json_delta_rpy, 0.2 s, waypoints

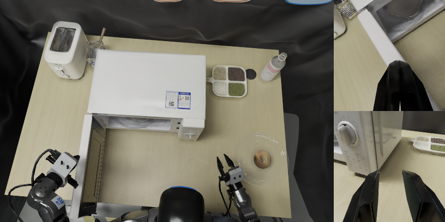R 244 -161 132, 90 42 -14, 42 -91 0, 26. L 175 344 304, 70 -25 -67, -50 -84 -22, 0. Camera 76 56 1138, 32 1 -95, 8 -100 1

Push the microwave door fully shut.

{"right": {"position": {"x": 0.0, "y": -0.1, "z": -0.1}, "grip": 0.31}, "left": {"position": {"x": -2.1, "y": 37.4, "z": -16.0}, "rotation": {"roll": -8.8, "pitch": 10.4, "yaw": 10.1}}}
